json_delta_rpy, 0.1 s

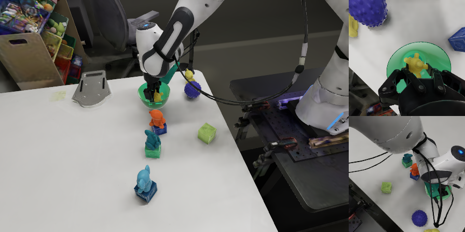R 547 -340 49, -2 0 -100, 54 84 -1, 57. Camera 611 400 726, -14 -66 -74, -98 21 0

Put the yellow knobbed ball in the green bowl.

{"arm": {"grip": 0.20}}
